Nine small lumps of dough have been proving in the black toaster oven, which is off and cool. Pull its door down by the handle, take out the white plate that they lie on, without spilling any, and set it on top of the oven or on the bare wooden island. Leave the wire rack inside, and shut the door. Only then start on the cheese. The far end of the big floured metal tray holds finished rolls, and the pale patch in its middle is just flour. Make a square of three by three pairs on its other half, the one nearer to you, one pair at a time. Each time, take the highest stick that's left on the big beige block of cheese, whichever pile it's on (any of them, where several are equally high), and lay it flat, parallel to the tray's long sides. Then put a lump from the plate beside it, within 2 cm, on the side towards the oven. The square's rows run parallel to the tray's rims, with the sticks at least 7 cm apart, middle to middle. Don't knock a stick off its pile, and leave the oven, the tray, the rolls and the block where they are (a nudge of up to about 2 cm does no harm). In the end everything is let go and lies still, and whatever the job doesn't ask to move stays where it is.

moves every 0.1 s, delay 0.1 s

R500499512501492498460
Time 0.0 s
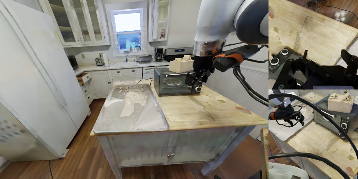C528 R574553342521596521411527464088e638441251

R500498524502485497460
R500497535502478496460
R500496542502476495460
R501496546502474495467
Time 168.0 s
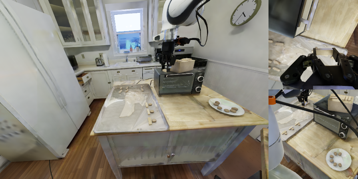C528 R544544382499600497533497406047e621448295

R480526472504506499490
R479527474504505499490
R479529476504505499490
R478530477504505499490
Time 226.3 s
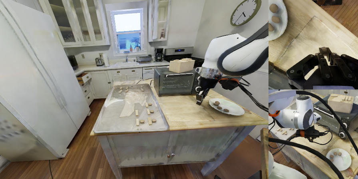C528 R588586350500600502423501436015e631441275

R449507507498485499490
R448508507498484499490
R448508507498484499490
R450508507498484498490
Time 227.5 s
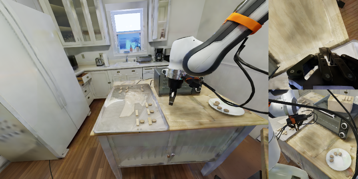C528 R546585352499600501461500408015e616447290

R449512509499484498490
R448512509499484498490
R447512509499483498490
R448512509499484498490
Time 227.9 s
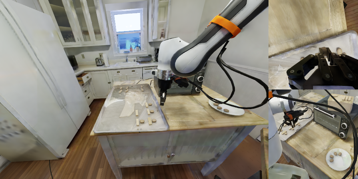C528 R532585352499600501476500403015e610451295

R447513509499484498490
R446513510499484498490
R447513510499484498490
R448521510500487498490
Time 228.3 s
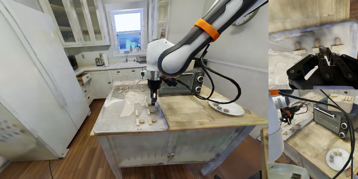C528 R518585353499600500492500400015e604457300

R451528510500490498490
R456533509500492498490
R468529509499495498490
R479531509499497498490
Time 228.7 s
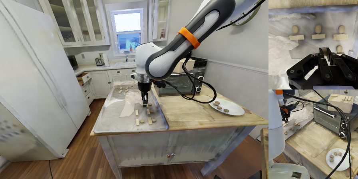C528 R506590353499600500502500400015e597463304

R487531510
R492531509
R494530507
R494527507
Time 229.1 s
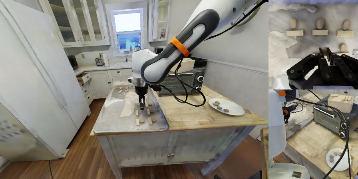C528 R503595354500600498503498400015e594468307

R494525507
R493523507
R493522507
R493522507
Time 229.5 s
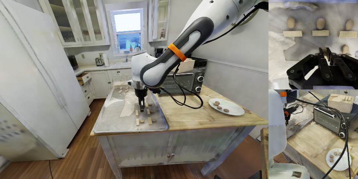C528 R503599354501600498503498400015e593470309

R494522507
R494519508
R495517508
R495514507
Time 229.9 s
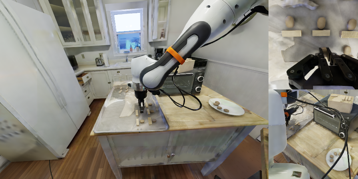C528 R503601354501600498504498400015e592471309

R495513507
R495513506
R496513506
R496512505
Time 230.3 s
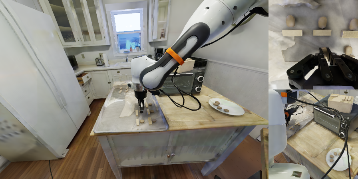C528 R502602355501600499504499400015e591472310

R497509504
R498505502
hold
hold
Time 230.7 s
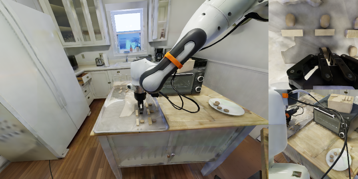C528 R502604355501600500503500400015e590474311

hold
hold
hold
R501500500500500500540
R501500500500500500540
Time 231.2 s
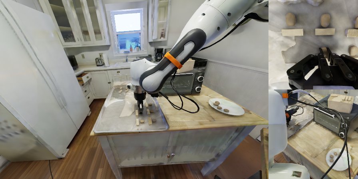C528 R501604355501600500503500400015e590474311

R501500500500500500540
R500499500500500500540
R500498499500500500533
R500498499500500500524
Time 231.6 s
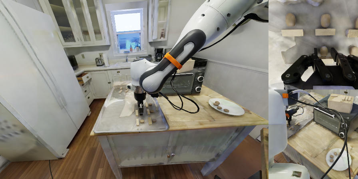C528 R502605356501600500503500400051e590475311

R500498499500500500515
R500498499500500500506
R500498500
R501498500
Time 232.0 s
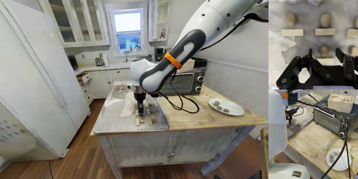C528 R501605356501600500503500400066e591474310

R501498499
R501499499
R501499499
R501499499
R501499499
R503477500
R504455502500501500500
R514437507500507500500
R523428510499512499500
R537433515498516500500
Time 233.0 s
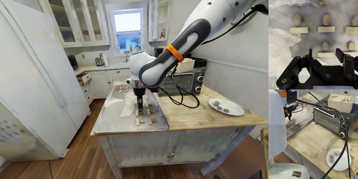C528 R501594359500600502500502400066e593470309

R548442518497518500500
R554451520496518500500
R557456521496518500500
R556458521496519500500
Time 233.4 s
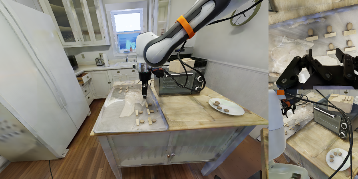C528 R514574369501600503481503402066e603460304

R555457521496519500500
R553457521497519500500
R552456521497518501500
R551456520497518501500
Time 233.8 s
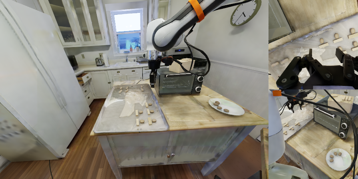C528 R530561380502600503462503407066e611454300

R550457520497518501500
R549457521496519502500
R547457522496519502500
R545457525496518502500
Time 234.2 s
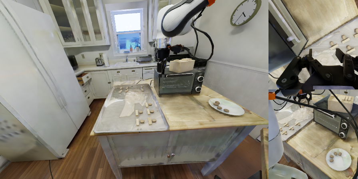C528 R543549387502600503447504415066e616450297

R544458527497518502500
R537464527497516502500
R532471525497515503500
R526476524496513503500
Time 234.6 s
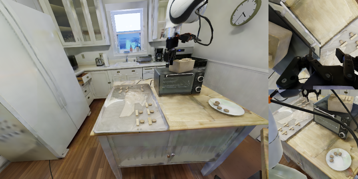C528 R560535399503600503432505427066e621448296

R524481525496512503500
R523484528496512503500
R522487531496512503500
R520491535496512503500
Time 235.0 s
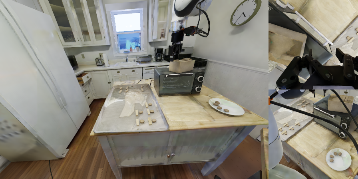C528 R570528406503600503423505437066e623449298

R519494538496512503500
R516496538496511503500
R509500529496508503500
R506502526496505504500
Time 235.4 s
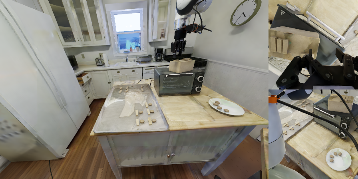C528 R578525417504600503416505446066e623452304

R503503522496503504500
R503503520496502504500
R502503518496501503500
R501503516496500503500
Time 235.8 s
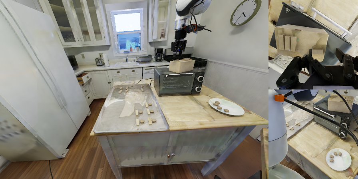C528 R581525422504600503414504449066e622455309

R500503513496499503500
R500503512497499503500
R500504511497499503500
R501504510497498503500
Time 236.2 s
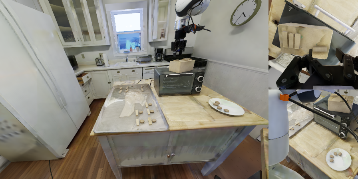C528 R582525426504600503413504451066e622457312

R501504509497498503500
R500504507496498503500
R499505505496498503500
R497505503497497503500
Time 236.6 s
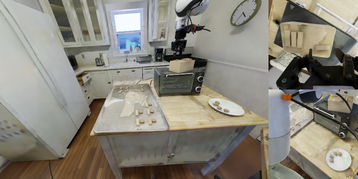C528 R584524428504600502413504452066e622458313

R496505502497497503500
R496505501497497503500
R496504501497497503500
R497504501497497503500
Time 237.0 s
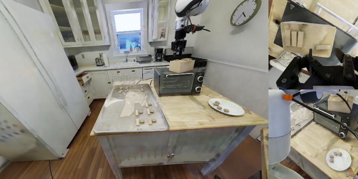C528 R583525428503600502413504451066e622459314

R498503501498498503500
R499502501
hold
R499499499
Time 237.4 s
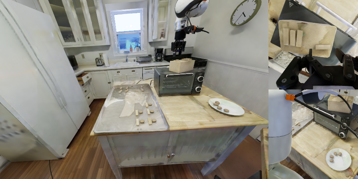C528 R583526429501600500414500449066e622460316

R499499498
R499499498
R499500498
hold
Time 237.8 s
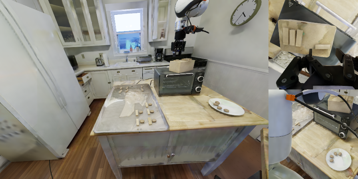C528 R582526428500600500414500449066e622460316

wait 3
R501507499
R501513498
R501518498500501499500
R500519500
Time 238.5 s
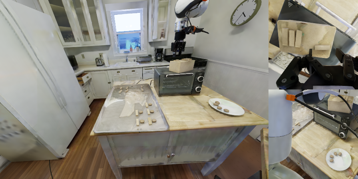C528 R583528428500600498414500449066e622460316

R500517501
R500515502
R500513503
R500513503502502500500
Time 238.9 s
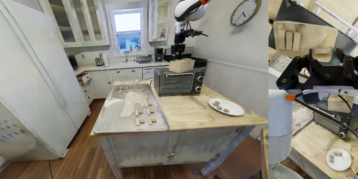C528 R583532427501600498414499449066e622460316

R500513503502502500500
R500510503502502500500
R500507503502502500500
R499505503502502500500
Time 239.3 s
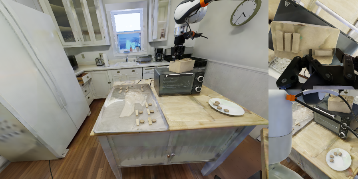C528 R583534427501600498414499449066e622460316

R499503503502502500500
R500503502
hold
hold
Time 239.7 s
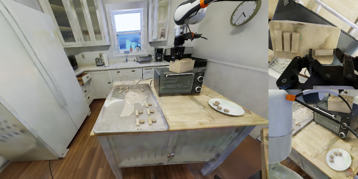C528 R583535428500600499413500450066e622460316

hold
R501498499
R501498499
R501498499
R501498499
hold
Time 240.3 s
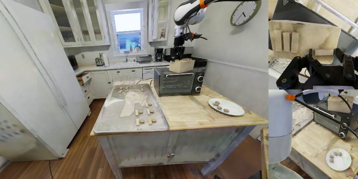C528 R582535428500600499413500451066e622460316

hold
hold
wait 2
R501500500500500499460
R501500500501500499460
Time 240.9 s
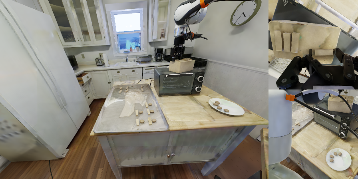C528 R583535428500600499413500451065e622460316

R500500500500500500460
R500500500500500500460
R499500500500500500460
R499500500500500500460
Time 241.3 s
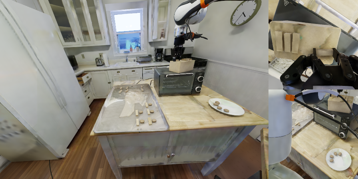C528 R583535428501600499413500450047e622460315

R499500500500500500460
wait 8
R500485500
R499471500
R491465491500498500490
R483465483500495500490
